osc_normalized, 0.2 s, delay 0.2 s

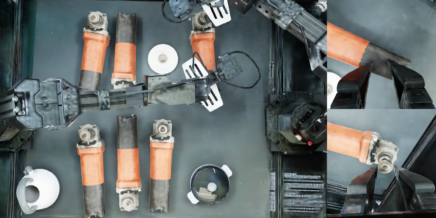R 314 -154 122, -3 -1 -100, 92 39 -3, 30. L 121 -170 76, 26 -43 -86, -85 -52 0, 25. Camera 1 -8 852, 5 -3 -100, 1 -100 3

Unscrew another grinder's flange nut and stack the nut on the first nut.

[0.003, -0.001, 0.004, 0.000, 0.000, 0.000, 1.00, -0.003, 0.001, 0.005, 0.000, 0.000, 0.000, 0.21]
